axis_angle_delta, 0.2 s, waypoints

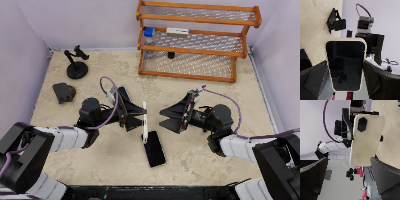R 259 -52 191, 36 93 -1, -2 0 -100, 92. L 285 26 145, 34 -93 -17, 13 -13 98, 76. Camera -2 -17 802, 48 2 -88, 0 -100 -2

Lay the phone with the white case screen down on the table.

right position: 0.0 0.0 0.0; rotation: 0.32 -0.93 -0.18 0.2
left position: 0.1 -1.7 4.5; rotation: -0.78 -0.61 -0.11 9.3; gripper: 5.0
